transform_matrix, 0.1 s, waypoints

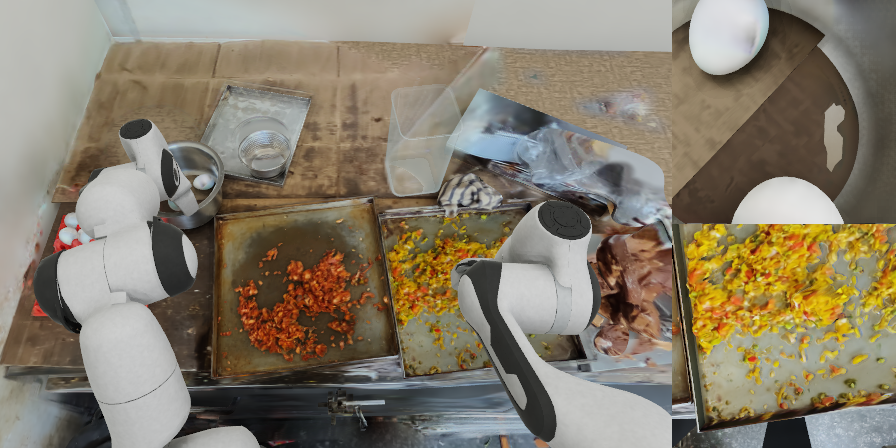R 330 -267 319, 1 1 -100, 0 -100 -1, 78. L 648 481 94, 0 0 -100, -68 -73 0, 43. Camera 2 20 1164, 48 3 -88, 4 -100 -1
right matrix: 1.000 -0.001 0.013 0.330 -0.001 -1.000 0.014 -0.267 0.013 -0.014 -1.000 0.319; gripper: 0.078
left matrix: 0.730 -0.683 0.000 0.648 -0.683 -0.730 0.005 0.481 -0.003 -0.004 -1.000 0.094; gripper: 0.043

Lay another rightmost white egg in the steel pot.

left matrix: 0.729 -0.685 0.012 0.648 -0.685 -0.729 -0.007 0.481 0.013 -0.003 -1.000 0.094; gripper: 0.040
